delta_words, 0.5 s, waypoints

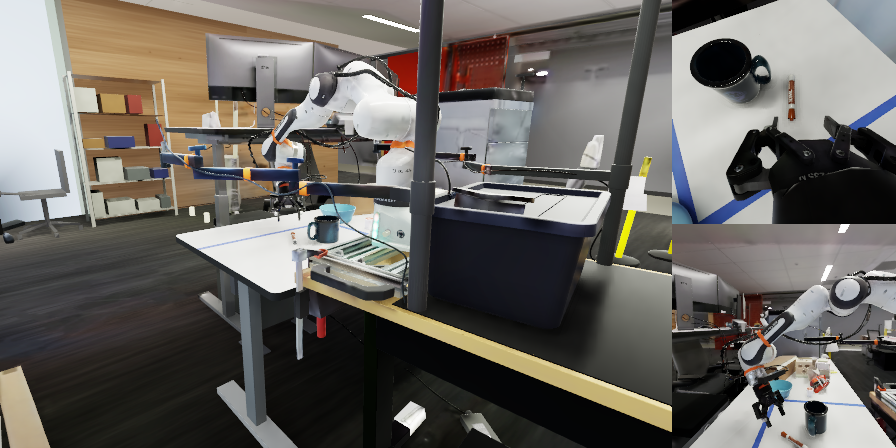R -191 365 1470, 13 80 -58, -97 -1 -23, 82. Camera 430, 0 25 97, 100 0 0

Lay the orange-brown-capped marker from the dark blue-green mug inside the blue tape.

R right 1 up 49 away 12 tipaway 0 open 5
